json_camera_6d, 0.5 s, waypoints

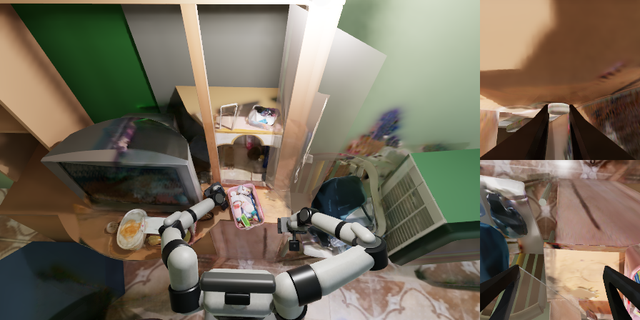R 231 319 1235, 1 43 90, -100 -2 2, 79. L -175 181 1460, -49 17 85, -68 55 -50, 19. Camera 1325, -1 -56 -83
{"right": {"position": [0.231, 0.319, 1.235], "rotation": [-0.029, 0.905, -0.425, -1.000, -0.021, 0.022], "gripper": 0.079}, "left": {"position": [-0.175, 0.181, 1.460], "rotation": [0.547, 0.822, 0.158, -0.675, 0.545, -0.497], "gripper": 0.019}}

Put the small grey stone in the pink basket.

{"right": {"position": [0.231, 0.319, 1.235], "rotation": [-0.028, 0.905, -0.425, -1.000, -0.021, 0.022], "gripper": 0.080}, "left": {"position": [-0.156, 0.133, 1.373], "rotation": [0.462, 0.881, 0.106, -0.774, 0.458, -0.437], "gripper": 0.006}}
